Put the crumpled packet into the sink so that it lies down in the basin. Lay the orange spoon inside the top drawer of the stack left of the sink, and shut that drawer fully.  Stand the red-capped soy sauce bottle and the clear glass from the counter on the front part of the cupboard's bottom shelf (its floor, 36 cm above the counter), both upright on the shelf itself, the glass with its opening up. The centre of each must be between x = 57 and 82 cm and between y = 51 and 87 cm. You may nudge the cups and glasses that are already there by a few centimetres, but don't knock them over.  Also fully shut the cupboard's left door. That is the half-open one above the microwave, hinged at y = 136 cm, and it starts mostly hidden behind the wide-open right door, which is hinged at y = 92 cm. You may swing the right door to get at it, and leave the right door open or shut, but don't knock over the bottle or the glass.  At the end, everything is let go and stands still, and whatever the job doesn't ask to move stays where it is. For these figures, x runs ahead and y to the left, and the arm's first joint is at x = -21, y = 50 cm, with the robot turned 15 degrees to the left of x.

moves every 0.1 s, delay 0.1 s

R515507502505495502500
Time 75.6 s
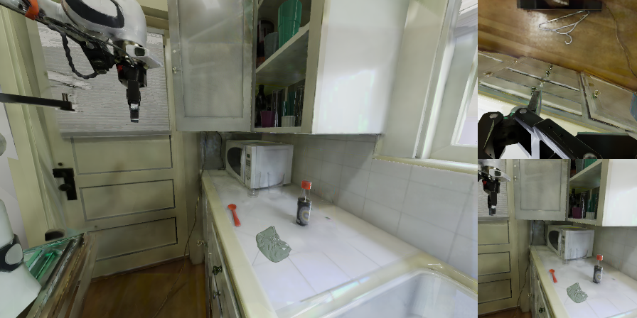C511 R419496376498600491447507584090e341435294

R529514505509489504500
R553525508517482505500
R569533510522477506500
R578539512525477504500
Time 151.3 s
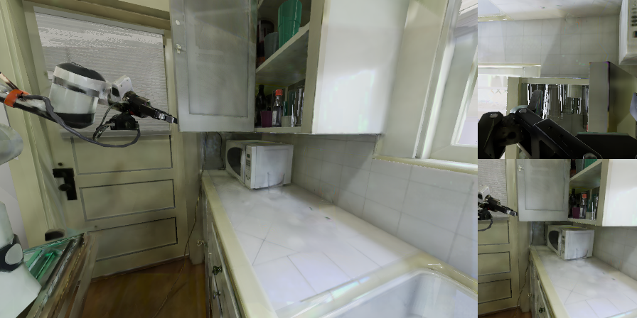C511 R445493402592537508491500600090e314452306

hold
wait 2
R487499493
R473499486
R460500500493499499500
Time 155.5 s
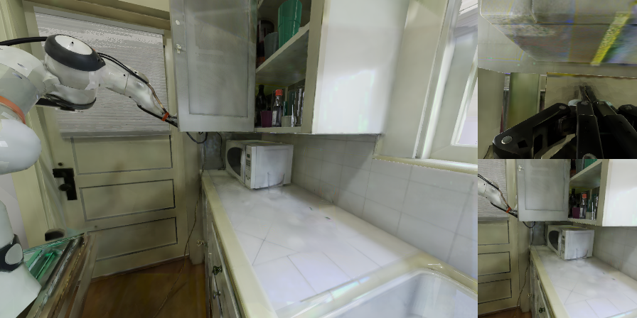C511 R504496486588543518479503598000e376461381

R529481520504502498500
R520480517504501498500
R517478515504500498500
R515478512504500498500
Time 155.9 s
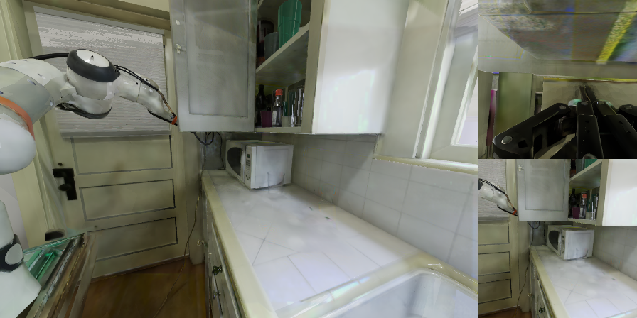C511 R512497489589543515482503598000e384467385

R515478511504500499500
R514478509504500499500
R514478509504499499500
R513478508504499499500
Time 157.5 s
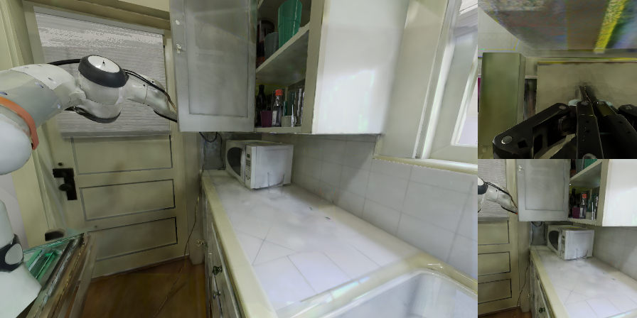C511 R517492492589542517482500598000e391470385

hold
hold
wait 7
R488499496500500499540
R474499493500500499540
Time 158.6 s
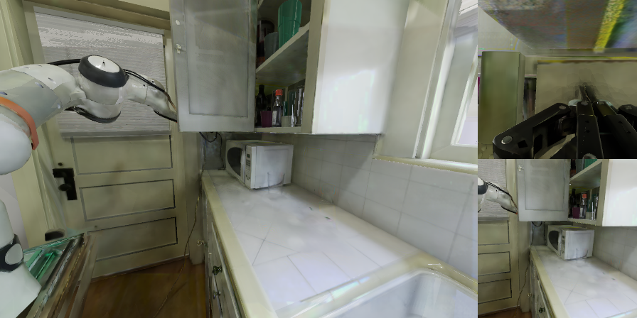C511 R517491492589542517482500598001e390470385

R456499488500500499540
R440502481500501500540
R439505478501501502540
R445508475501502503540
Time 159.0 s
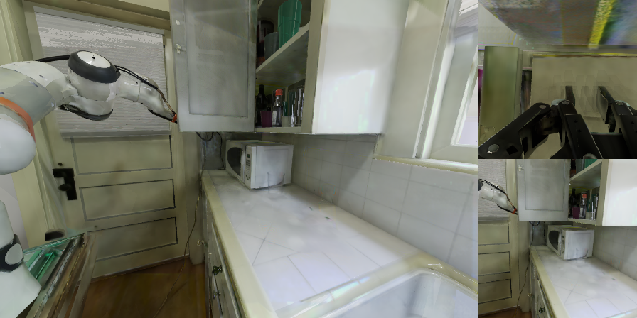C511 R508489493590539518480502598033e383467385

R464511476501502503540e460477485
R480511479501502503540
R490511482502502502534
R494510486502502502525
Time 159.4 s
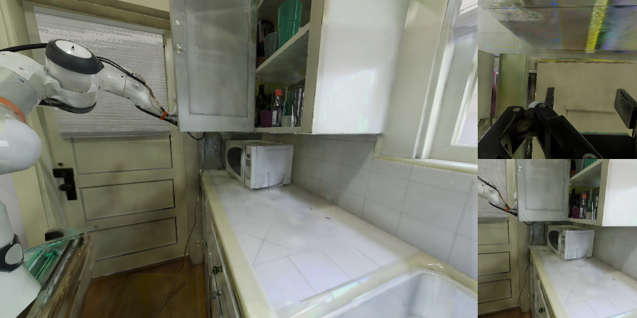C511 R498489490590540517480503598069e373462382

R494509488502502502516
R492507490502501502507
R492507491
R495507491
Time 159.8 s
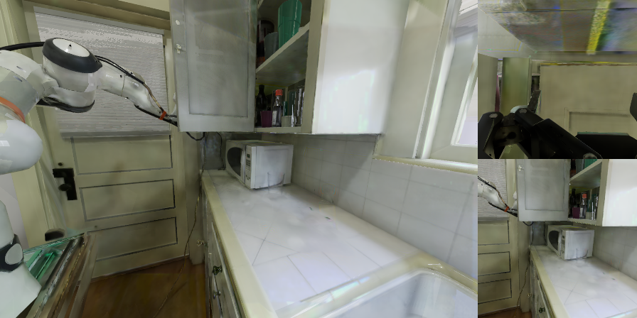C511 R497490489590540518480501598090e372461382

R499506492
R502504495
R503501498
R502499500
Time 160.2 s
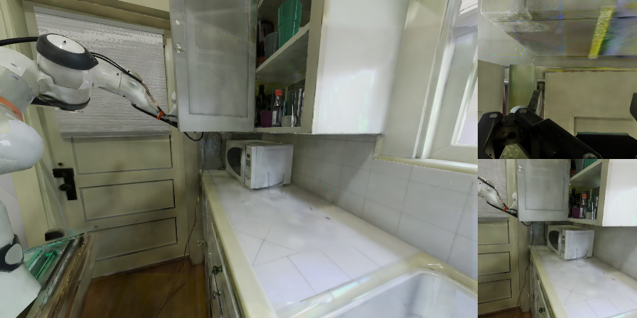C511 R496491487589541517481500598090e370460381

R501499502
R501499502
R501499502
R501499502
R501499502
R501499502
R501499502
R501499502
R501499502
R501499502
R501499502
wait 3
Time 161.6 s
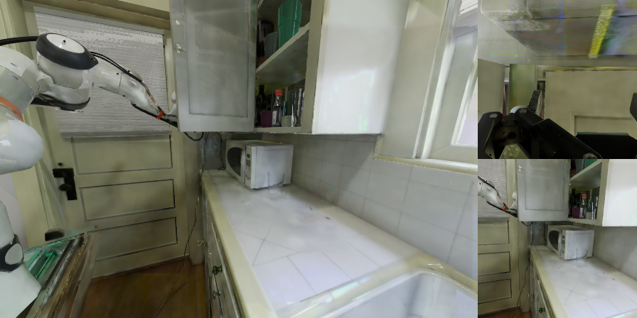C511 R496491487589541517481500598090e370459380

hold
hold
hold
hold
hold
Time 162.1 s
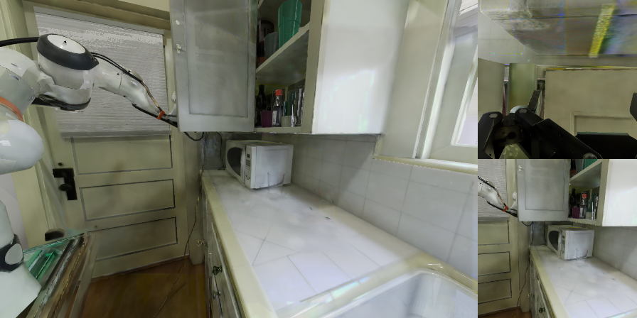C511 R496491487590541517481500598090e370460381

done
